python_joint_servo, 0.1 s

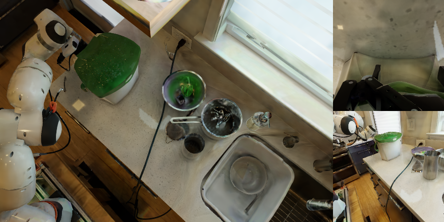R joints 28 46 21 -73 -52 89 135, 600 321 39, 19 -65 -74, 97 24 3, 83. Camera 413 -283 1130, 22 21 -95, 70 -71 0
arm.servo_j([0.485, 0.804, 0.366, -1.266, -0.900, 1.553, 2.348])
arm.gripper.move(0.083)

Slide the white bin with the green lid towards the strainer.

arm.servo_j([0.387, 0.666, 0.375, -1.495, -0.888, 1.666, 2.365])
